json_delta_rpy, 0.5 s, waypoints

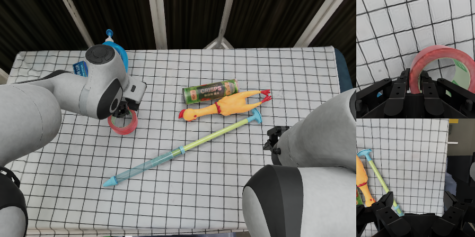R 331 -246 310, 0 -1 -100, -100 -2 0, 85. L 582 157 55, -1 2 -100, -96 28 1, 15. Camera 241 -44 852, 36 2 -93, 2 -100 -1

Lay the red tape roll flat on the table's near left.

{"left": {"position": {"x": -80.6, "y": 38.8, "z": 5.0}, "rotation": {"roll": -0.9, "pitch": -0.5, "yaw": 0.8}, "grip": 0.00}}
